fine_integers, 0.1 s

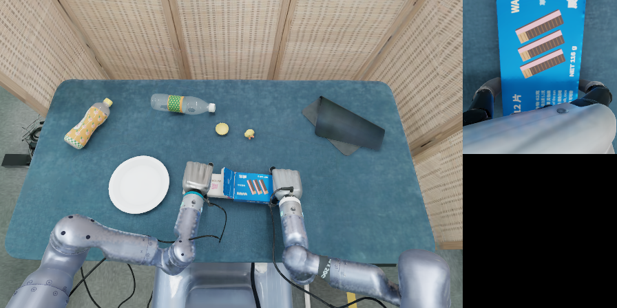R 403 -149 39, 0 24 -97, 100 -1 0, 88, tips 5 74 138, -2 150 142, -12 76 84, -30 80 77, -49 79 77. L 406 69 31, 0 -24 -97, 100 -2 0, 74, tips 7 77 130, 18 141 142, 24 86 75, 38 85 65, 53 88 52. Camera 197 -29 835, 37 2 -93, 6 -100 0
40277,-14869,3873,-21054,-20859,-2528,8846,507,7418,13805,-232,14955,14224,-1223,7649,8409,-2971,8022,7660,-4946,7916,7742,40632,6906,3146,21078,20766,-2610,7355,681,7672,12986,1760,14121,14179,2376,8599,7501,3848,8510,6472,5253,8757,5224

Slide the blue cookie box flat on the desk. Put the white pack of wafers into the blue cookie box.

40279,-14846,3881,-21054,-20859,-2528,7507,507,7378,13829,-233,14949,14226,-1223,7649,8409,-2971,8022,7659,-4946,7916,7742,40505,5421,3049,21045,20777,-2659,5476,682,7651,13002,1764,14106,14179,2376,8599,7501,3848,8510,6471,5254,8757,5225
